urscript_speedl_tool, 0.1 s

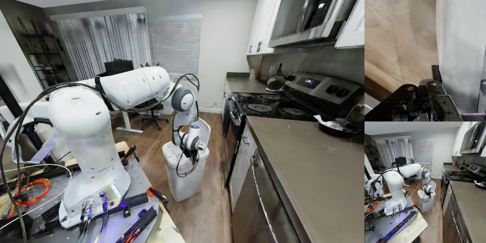R 89 775 749, 0 100 0, -42 0 91, 27. Camera 401, 0 46 89, 100 0 0

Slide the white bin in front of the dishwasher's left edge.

speedl(in_tool([0.034, -0.189, 0.001, -0.02, -0.01, 0.56]), a=5)
rq_move(254)
